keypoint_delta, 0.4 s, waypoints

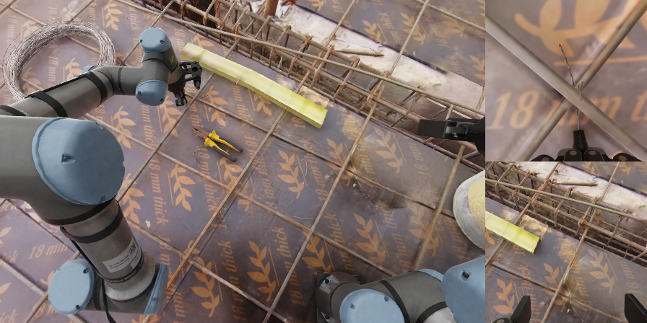R 362 448 202, 5 87 49, 100 -1 -8, 88. L -246 860 506, 1 100 0, 17 0 -99, 1. Camera 877, -3 96 29, 100 3 0

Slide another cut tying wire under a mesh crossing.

L502491501503500485498500514
